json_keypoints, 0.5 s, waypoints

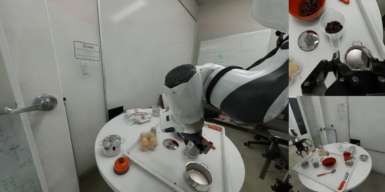R 481 212 139, -6 -51 -86, -98 21 -6, 50. Camera 414 609 436, 62 -74 -24, -76 -65 2
{"arm": {"points": [487.8, 273.8, 242.0, 515.1, 205.1, 141.2, 446.4, 219.8, 137.1]}}

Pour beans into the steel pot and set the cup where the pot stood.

{"arm": {"points": [516.9, 274.1, 197.5, 544.1, 186.3, 112.7, 473.6, 192.4, 113.2]}}
